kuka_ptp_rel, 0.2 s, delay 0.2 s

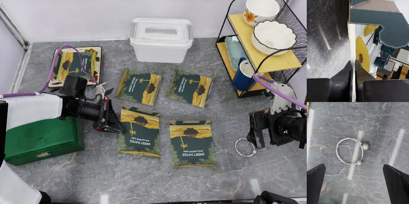R joints -17 58 42 -46 -18 -29, 222 -331 121, 52 18 -83, 30 -95 -2, 84. L joints -12 103 48 -16 58 -23, 253 98 72, 0 -87 -49, 1 -49 87, 2. Camera -2 -8 707, 49 1 -87, 0 -100 -1

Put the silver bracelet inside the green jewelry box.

R: PTP_REL {A1 -0.78, A2 0.52, A3 -0.07, A4 -0.70, A5 0.73, A6 -0.57}
R: GRIP(84.5)
L: GRIP(0.0)
